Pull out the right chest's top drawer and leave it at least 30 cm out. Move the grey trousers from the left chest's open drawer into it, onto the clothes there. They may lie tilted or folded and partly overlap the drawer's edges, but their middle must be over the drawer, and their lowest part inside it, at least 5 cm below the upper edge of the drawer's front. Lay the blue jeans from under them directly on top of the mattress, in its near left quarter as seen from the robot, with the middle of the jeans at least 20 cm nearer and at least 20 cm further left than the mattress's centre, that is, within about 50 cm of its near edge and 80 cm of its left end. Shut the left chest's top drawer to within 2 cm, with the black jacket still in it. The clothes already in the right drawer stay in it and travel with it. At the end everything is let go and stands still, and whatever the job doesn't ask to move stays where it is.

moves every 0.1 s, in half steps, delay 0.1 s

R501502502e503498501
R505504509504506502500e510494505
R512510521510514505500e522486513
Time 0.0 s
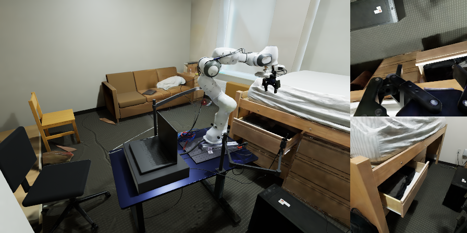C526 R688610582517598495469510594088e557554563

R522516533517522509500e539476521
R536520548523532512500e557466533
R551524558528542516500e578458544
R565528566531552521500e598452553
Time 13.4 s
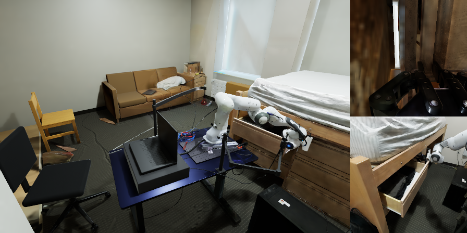C526 R817733620580512558490599493022e671656583

R499496505
R499496505
R499496505
R499496505
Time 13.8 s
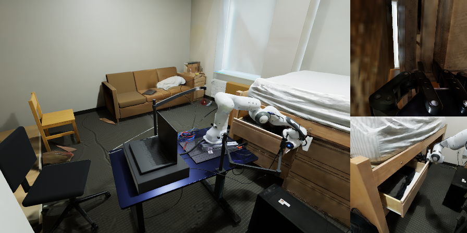C526 R817733620580513558490599492022e672655583

R499496505
R499496505
R489496497502498499478
R480496491
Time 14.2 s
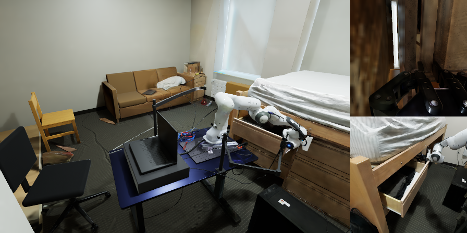C526 R817733620580513558490599492022e672653583

R472496482
R467494476
R458494469
R450494465
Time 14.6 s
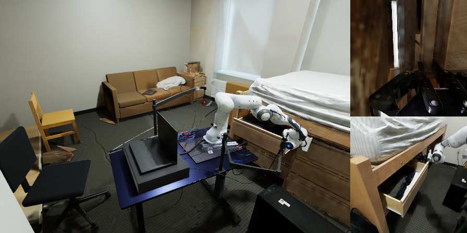C526 R814733618580513559490599492022e674648581

R441494456
R433494452
R424494443
R415494437
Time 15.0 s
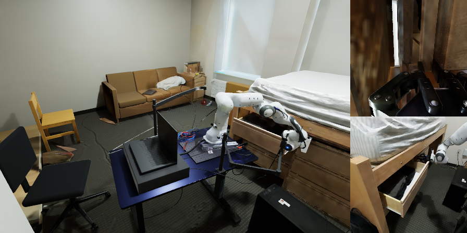C526 R808733612579513560490599492022e677638577

R410494433
R406494430501502502490
R406494430
R406494430499500503490
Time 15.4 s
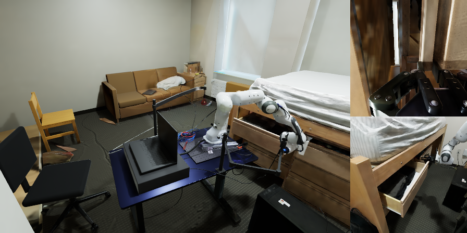C526 R797733604580512559490599492022e677627572

R406494430
R407494432
R407494432
R410492433
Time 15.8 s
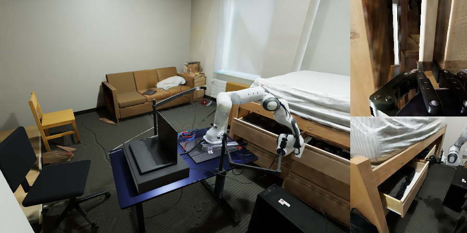C526 R784733594580513558490599492022e676619566

R412492436
R415492437
R416492439
R417492440
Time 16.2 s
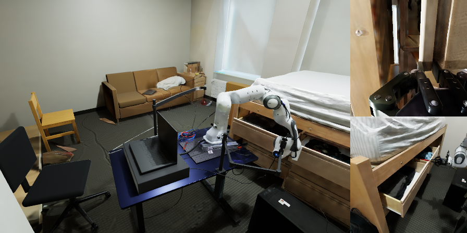C526 R770733583581513558489599492022e675613559

R419492439
R420492441
R421492443
R422492444
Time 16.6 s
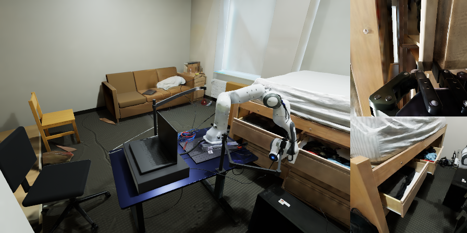C526 R758733574581514557489599492022e672610554

R426492447
R448492464503494501490
R459492471503494501490
R468492477502494499490
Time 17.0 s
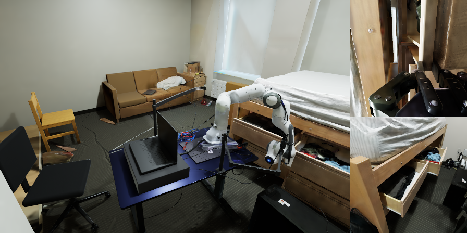C526 R747733565581514557488599492022e671608550

R482492490502494499490
R486492492502492499490
R486492492503492498490
R491492496503492498490
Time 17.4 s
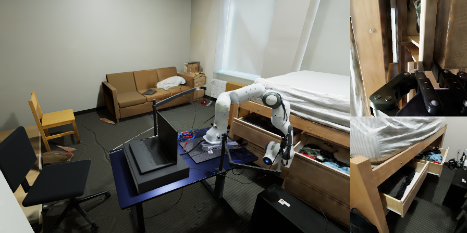C526 R744733563581515557488599491022e670607548

R496492500503492498490
R499492503503492498514
R504492507503492498511
R505492509503492498511
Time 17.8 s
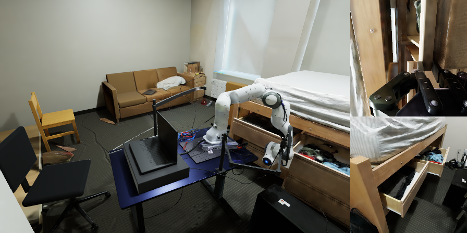C526 R742733562581515557488599491025e669607547

R505492509503492498505
R508494505503494498500
R508498502
R510502501
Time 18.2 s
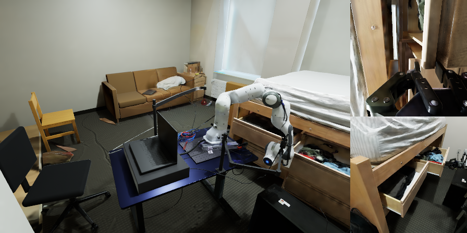C526 R742731563579514559489599491033e669606547

R510502501
R510502501
R510502501
R510502501
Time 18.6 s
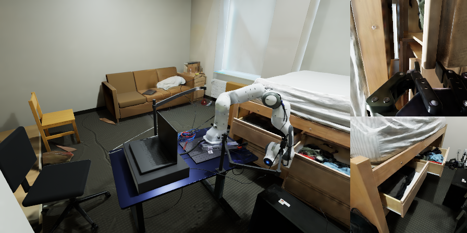C526 R742731563579513560489599492033e669606546

R504502495
R497502490
R489502486
R482502483
